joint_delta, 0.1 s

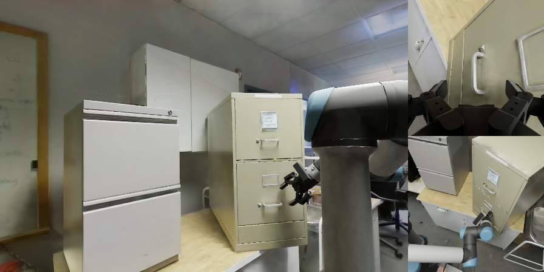R joints -246 -84 109 -122 -43 -136, 502 -344 275, 71 22 -67, 70 -36 62, 85. Camera -27 518 539, 80 -59 3, -59 -80 -2

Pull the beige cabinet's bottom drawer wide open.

R505503505486499508460
